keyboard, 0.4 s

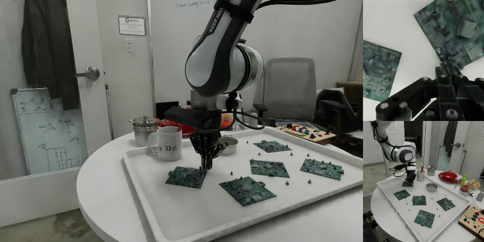R 68 275 552, 1 100 -1, -65 1 76, 2. Camera 305, 0 25 97, 100 2 0

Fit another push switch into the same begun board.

> f2 x2
